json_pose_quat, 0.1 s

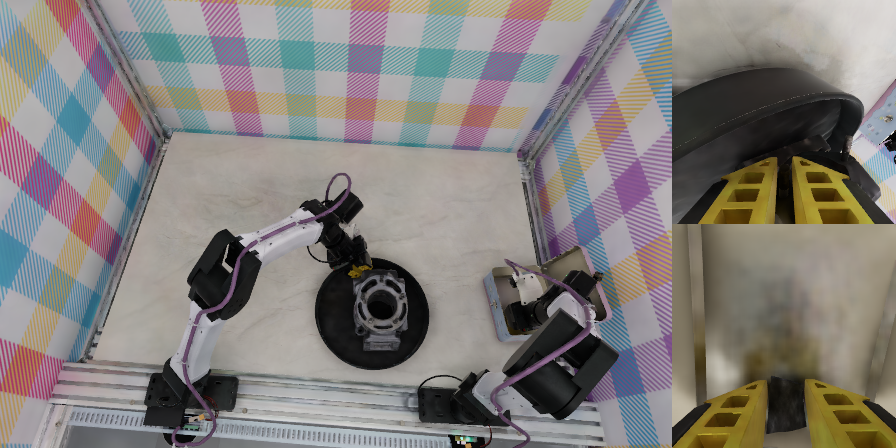R 217 -461 19, 25 2 -97, 23 -97 4, 23. L 292 -72 68, -24 -57 -79, 28 -82 50, 8. Camera -90 -10 1000, 48 1 -88, 5 -100 1
{"right": {"position": [0.217, -0.461, 0.019], "rotation": [0.007, 0.985, 0.116, 0.126], "gripper": 0.023}, "left": {"position": [0.292, -0.072, 0.068], "rotation": [0.286, 0.940, 0.103, -0.158], "gripper": 0.008}}

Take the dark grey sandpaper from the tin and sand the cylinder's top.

{"right": {"gripper": 0.014}, "left": {"rotation": [0.286, 0.940, 0.101, -0.158], "gripper": 0.000}}
